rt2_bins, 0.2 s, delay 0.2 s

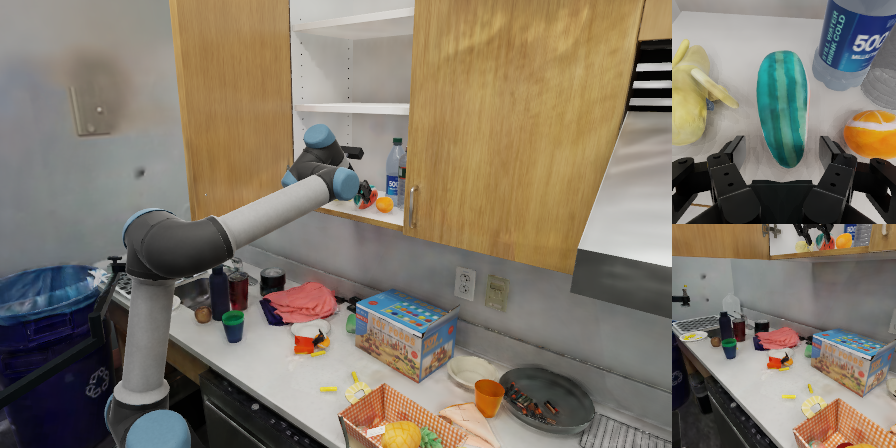R 734 71 555, 69 8 -72, 10 -99 -1, 65. Camera -295 -716 873, 73 62 -30, 65 -76 0

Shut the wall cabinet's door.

0 89 125 134 130 114 128 59
